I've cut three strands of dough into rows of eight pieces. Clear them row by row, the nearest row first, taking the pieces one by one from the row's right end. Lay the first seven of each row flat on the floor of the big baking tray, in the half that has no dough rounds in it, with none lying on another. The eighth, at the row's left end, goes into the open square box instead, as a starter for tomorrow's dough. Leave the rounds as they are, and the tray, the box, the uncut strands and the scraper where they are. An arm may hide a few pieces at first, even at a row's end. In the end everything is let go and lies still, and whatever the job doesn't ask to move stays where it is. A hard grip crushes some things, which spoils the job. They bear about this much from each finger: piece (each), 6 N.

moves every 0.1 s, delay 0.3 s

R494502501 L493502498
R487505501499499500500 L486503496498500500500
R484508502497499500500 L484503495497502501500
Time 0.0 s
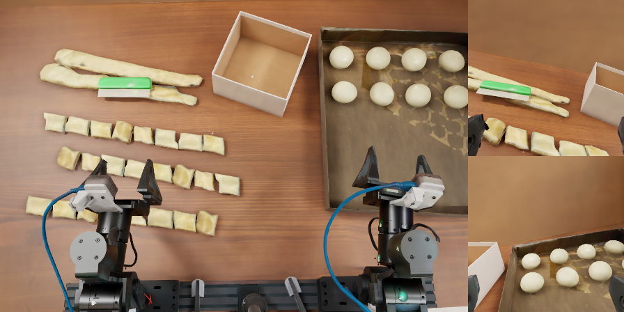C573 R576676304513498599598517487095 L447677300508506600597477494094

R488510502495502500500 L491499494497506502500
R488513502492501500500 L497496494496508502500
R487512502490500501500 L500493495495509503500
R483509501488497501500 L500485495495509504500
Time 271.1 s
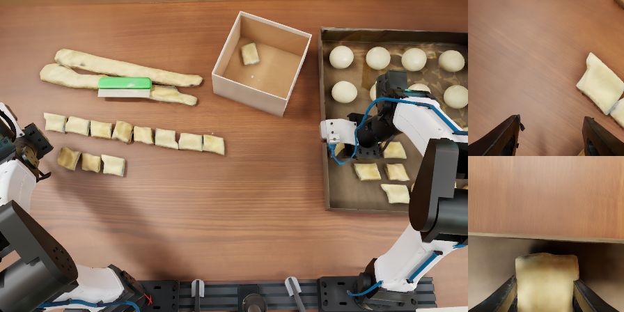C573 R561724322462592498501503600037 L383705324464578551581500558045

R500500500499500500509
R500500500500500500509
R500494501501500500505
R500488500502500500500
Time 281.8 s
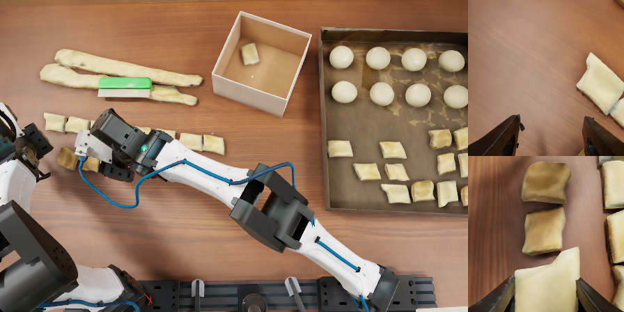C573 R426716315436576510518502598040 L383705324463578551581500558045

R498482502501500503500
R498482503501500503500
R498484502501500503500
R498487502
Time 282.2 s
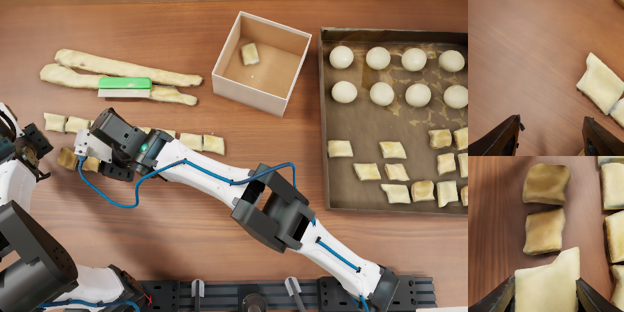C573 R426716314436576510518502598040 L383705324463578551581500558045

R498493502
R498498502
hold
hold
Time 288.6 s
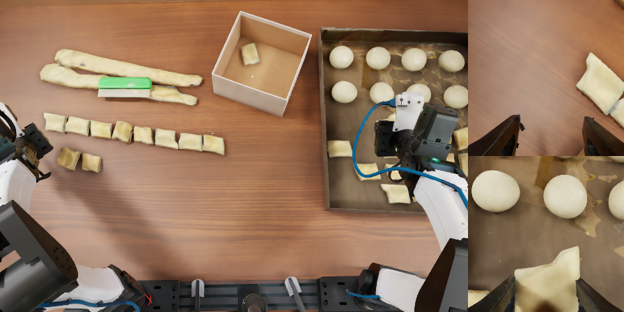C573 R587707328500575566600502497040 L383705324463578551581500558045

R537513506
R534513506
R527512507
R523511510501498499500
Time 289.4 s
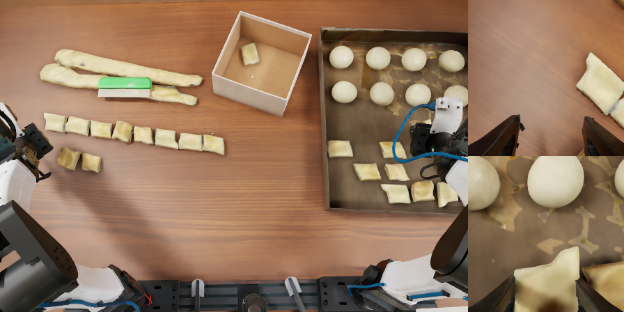C573 R610716329505576564599503489040 L383705324463578551581500558045

R491530484494500503500
R493528487496500503500
R494526488496500502500
R493525487495500503500
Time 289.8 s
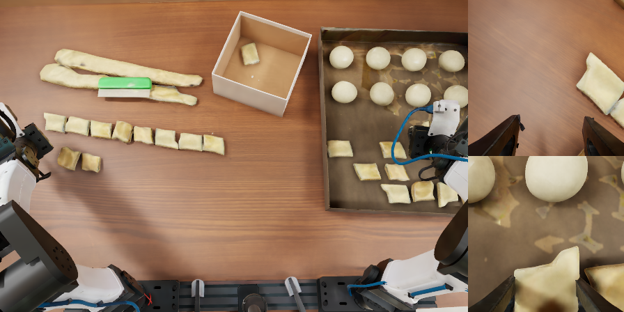C573 R610720329504577564600503490040 L383705324463578551581500558045

R497514493497500501500
R500505499500500500500
R500505499
R500505499
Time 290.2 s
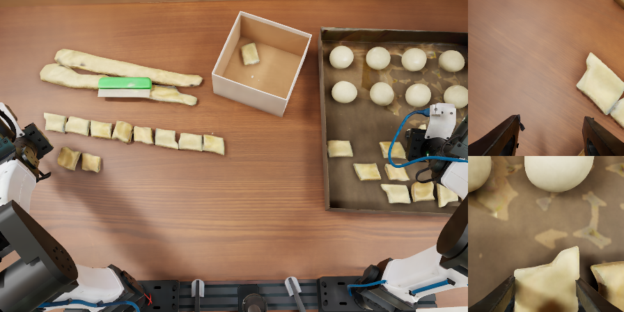C573 R610723329504577564599503491040 L383705324463578551581500558045

R499506498
R499506498
R499506498
R499506497
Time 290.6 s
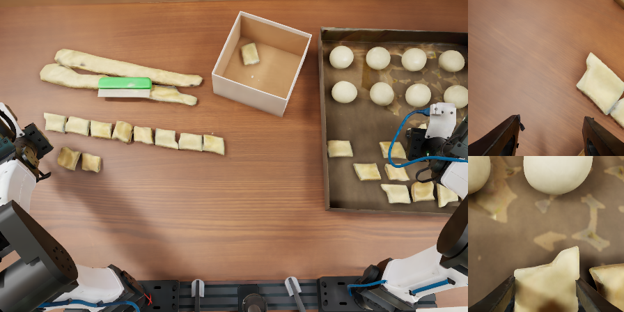C573 R610723329504576564600503491040 L383705324463578551581500558045

R499507497
R498507496
R498506496
R498504496
R499504497
R498504497
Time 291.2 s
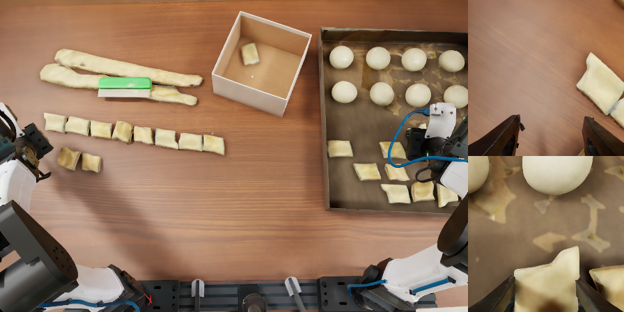C573 R610724329504576565600503491040 L383705324463578551581500558045

R499503497
R499501498
hold
hold
hold
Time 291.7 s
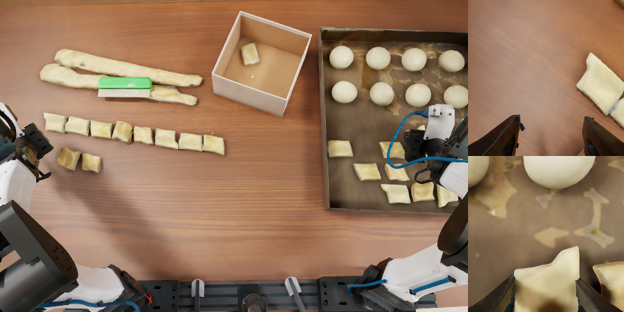C573 R610725329504577564600503491040 L383705324463578551581500558045

R500499500500500500509
R500499500500500500509
R501493501501500499505
R502487502502500498500
R502478502504500497500 L507502499500498500517
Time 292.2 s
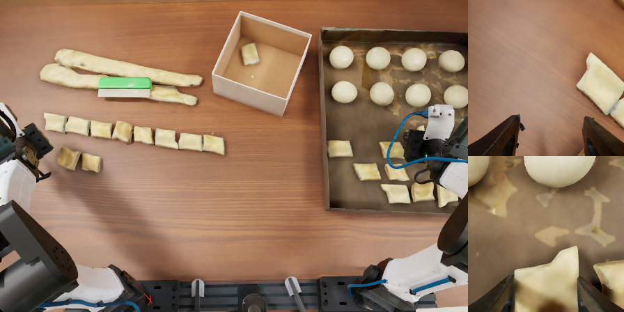C573 R610725328504577564599503491045 L383705324463578551581500558045

R502470502505500497500 L514504497499497500517
R502464502506500496500 L523507493497491498509
R501463502506500496500 L529507490496486496500
R507467502505498497500 L525504489495480495500
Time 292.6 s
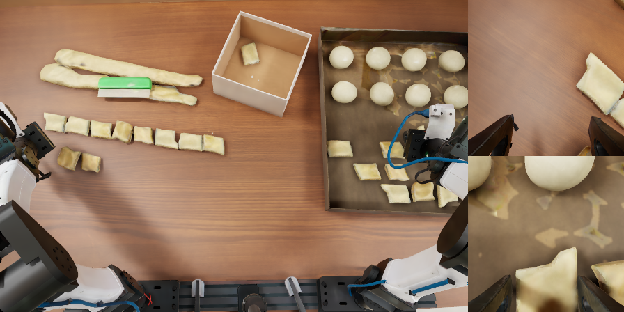C573 R610722329504576565600503491048 L383706324464578551581500559057

R512471502503497498500 L519503489495475495500
R518477504501494499500 L513501490495473495500
R521475510503491498500 L509496496497472496500
R521478512503488498500 L506494501499471496500
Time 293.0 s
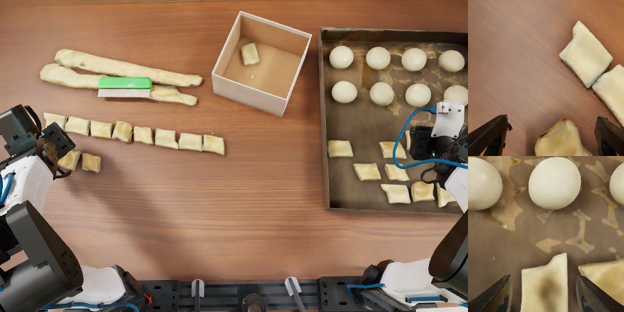C573 R610715327505574567600502491048 L393710322464584541575500566062

R519487510500486499500 L509499500498471495500
R519491508500486500500 L514503498498472494500
R521489509501487499500 L516504499500474495500
R516488509502490498500 L511502502501480497500
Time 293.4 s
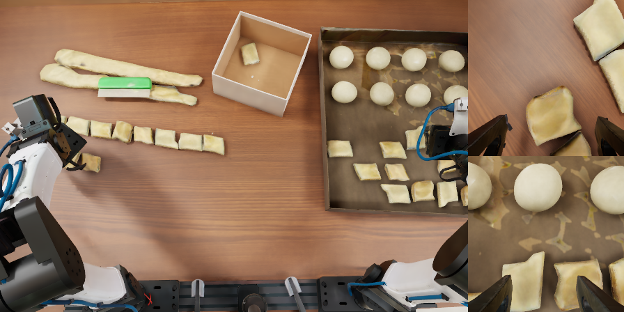C573 R616711327500576565600503497048 L399710319463590524557502582062

R513489510503492497500 L510502502502485499500
R510491508503494498500 L509503501502490501500
R510492507502496499500 L510504500500493501500
R509493506501497499500 L509506497499494501500
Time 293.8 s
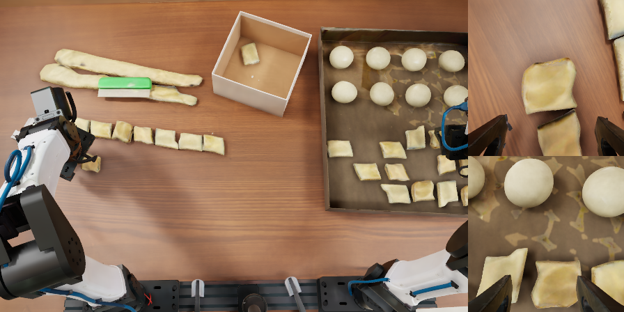C573 R622710327492577563600505507048 L404712317465593513539502592062

R507492507501497499500 L506506495498495501500
R506493507 L506507493497497501500
R505493506 L507509492497498501500
R504493505 L509510491497498501500
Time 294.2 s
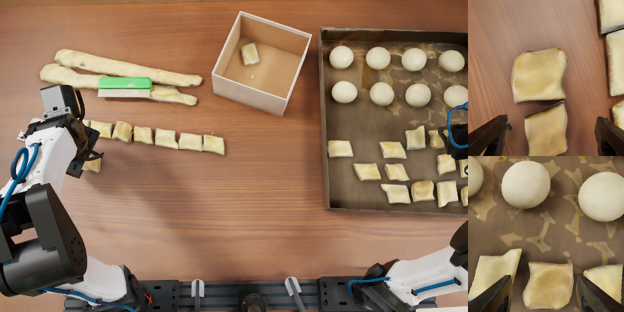C573 R624710327490577563599504510048 L407712319465593513533499594062

R504493505 L509511489496498501500
R504493506 L507508491497498502500
R504495505 L504506493497499502500
R502498502 L501506493497499502500
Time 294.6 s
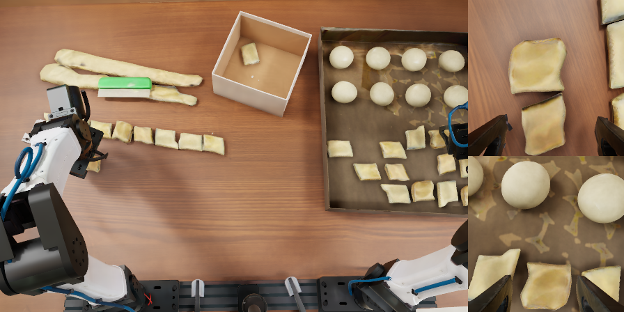C573 R624710328490577563599504511048 L409713318466593513531499595062

L500505493497499502500
L500505493498499502500
L500505493498499502500
L500504495
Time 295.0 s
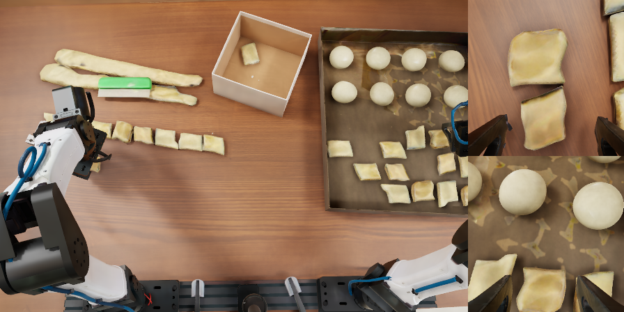C573 R625708329490577564599503512048 L410714318466593512531499595062

hold
hold
hold
hold
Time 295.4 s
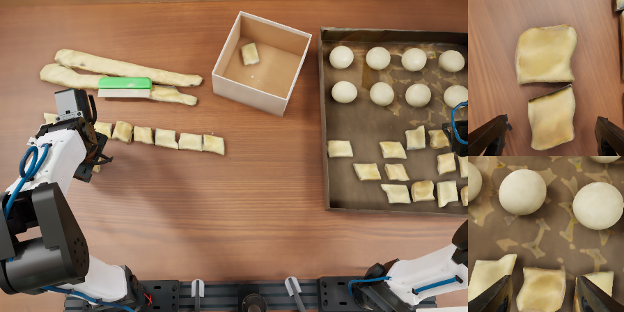C573 R625708329490576564599504512048 L410715316464593510530501595062

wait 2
L502510498498501499500
L503519497497502499500
L503524496497502499500
L503522496497502499500
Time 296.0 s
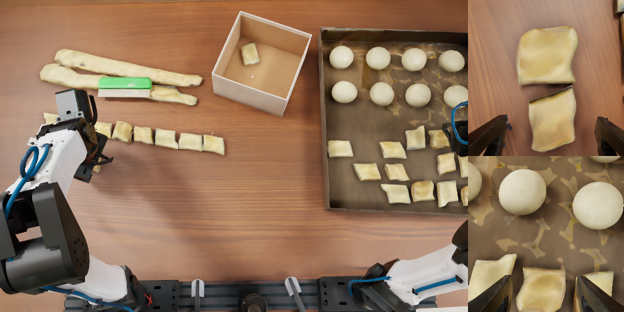C573 R625708329490577564599504512048 L410715316463592511530501595062

L502515498498502499495
L502510499499502499495
L501504501500502499495
L500501502500501499495
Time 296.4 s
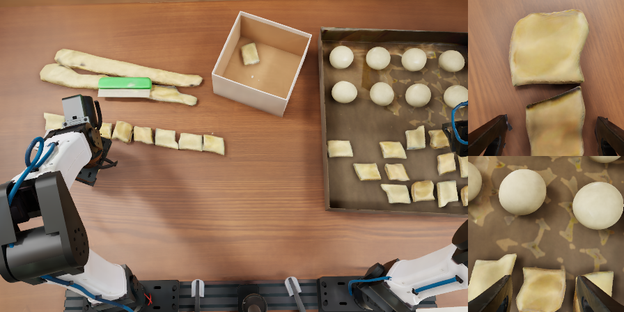C573 R625708329490577564599504512048 L411721316464593510531502595061

L500501501499501499495
L500501501499502499495
L500501501499502499495
L500501501499501499495
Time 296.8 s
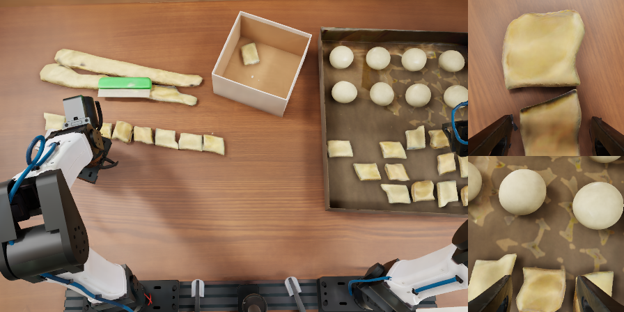C573 R625708329490577564599504512048 L411722316463592511531501595054

L500501501499501499495
L500501501499502499495
L500501501499501499495
L501501501499501499495
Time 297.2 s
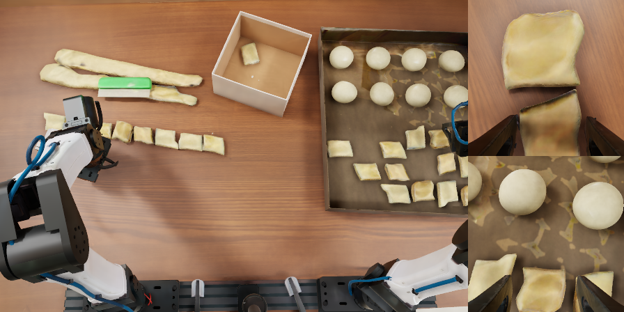C573 R625708329490577564599504512048 L411722316463592511531501595046

L501500501499501499495
L500500501500501499495
hold
hold
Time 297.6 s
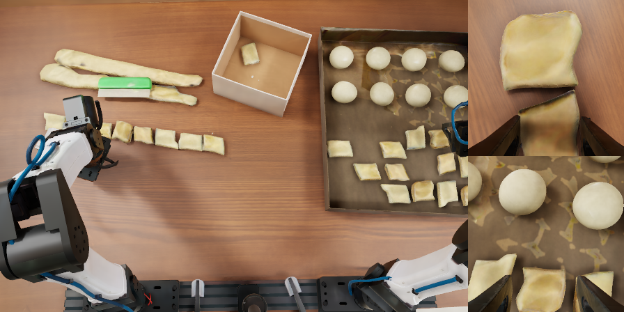C573 R625708329490577564599504512048 L411722317463592511532501595038

hold
hold
L503493501502500500500
L504486502503501500500
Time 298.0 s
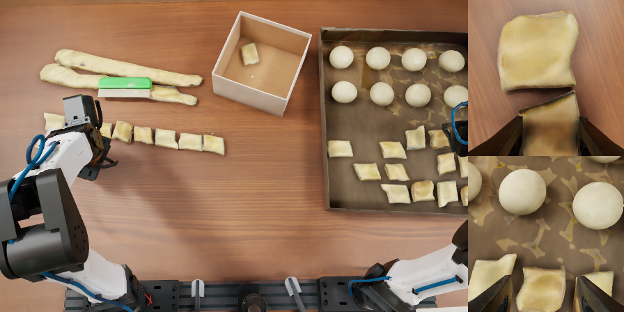C573 R625708329490577564599504512048 L411722317464592511532501595037

L503476502505500501500
L502465503508500502500
L499466508510500503500
L498473509509500503500
L499483506506500502500
L499486505505500502500
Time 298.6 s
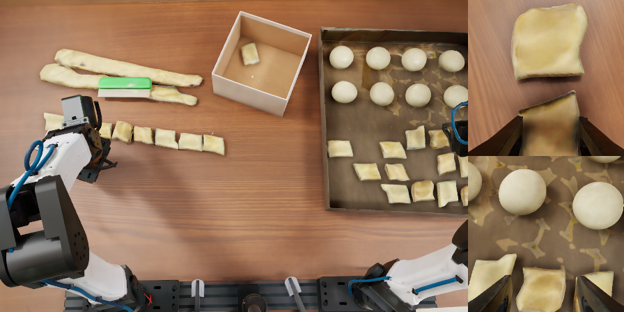C573 R625708329490577564599504512048 L412719315465593511533501594037

L499486505505500503500
L498486505505500503500
L498488504504500503500
L498493502502499502500
